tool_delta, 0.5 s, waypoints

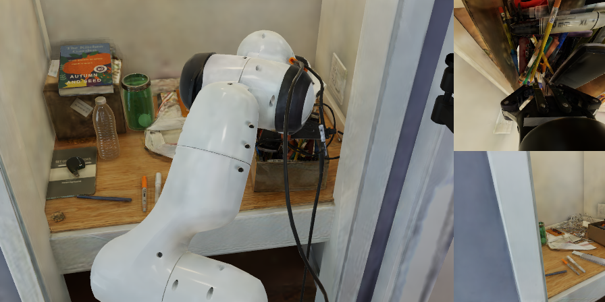R 196 869 1197, 13 88 46, -99 10 9, 17. Camera 961, 0 62 79, 100 0 0

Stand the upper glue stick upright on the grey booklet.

R500503517500498500517
